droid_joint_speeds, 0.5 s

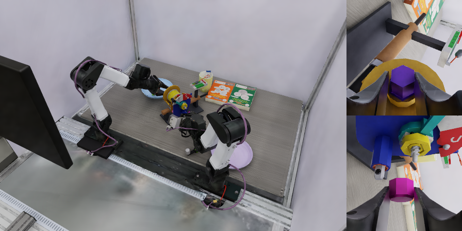R joints 53 80 8 62 7 -69, 248 -64 123, 69 71 -17, 35 -12 93, 26. L joints -17 82 38 13 12 -83, 360 123 137, 74 -44 -51, 44 -25 86, 24. Camera -623 -412 1006, 65 33 -69, 45 -89 0

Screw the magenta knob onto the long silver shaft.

[0.03, 0.31, 0.02, 0.30, 0.03, -0.17, 1.00, 0.00, 0.00, 0.00, 0.01, 0.00, 0.00, 1.00]
